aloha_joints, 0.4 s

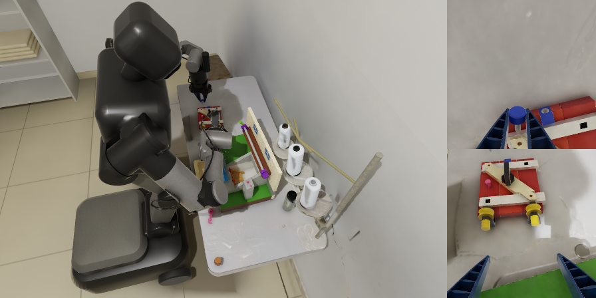R joints -38 -27 65 -102 139 -44 84, 266 146 79, 12 70 -70, 98 -18 -2, 75. L joints 0 75 -23 -105 62 63 -1, 254 428 45, 7 5 -100, 93 -36 4, 17. Camera 115 -677 1085, 14 58 -80, 97 -23 0
[-0.002, 1.301, -0.395, -1.833, 1.082, 1.091, -0.024, 0.17, -0.668, -0.472, 1.140, -1.780, 2.432, -0.768, 1.471, 0.75]

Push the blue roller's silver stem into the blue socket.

[-0.205, 1.142, -0.438, -1.537, 1.144, 1.195, -0.066, 0.00, -0.683, -0.269, 1.188, -1.501, 2.443, -0.670, 1.358, 0.76]
